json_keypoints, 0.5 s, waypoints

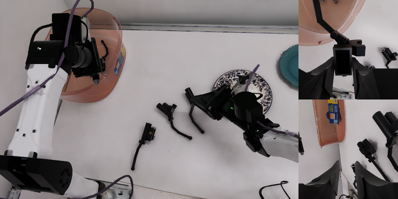R 331 -15 140, 69 65 -33, -12 -35 -93, 25. L 377 310 275, 52 14 -84, 22 -97 -3, 28. Camera 2 3 876, 40 18 -90, 7 -98 -16
{"right": {"points": [248.8, -92.5, 179.4, 334.0, -7.0, 161.2, 328.7, -22.7, 119.0]}, "left": {"points": [314.3, 292.8, 376.0, 382.5, 286.6, 274.6, 371.9, 333.3, 275.9]}}

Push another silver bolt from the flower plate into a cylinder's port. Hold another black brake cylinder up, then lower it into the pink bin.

{"right": {"points": [298.4, -160.0, 181.7, 372.0, -72.0, 139.9, 380.2, -104.7, 110.0]}, "left": {"points": [380.4, 477.2, 346.3, 455.0, 467.7, 252.2, 457.5, 487.4, 254.3]}}
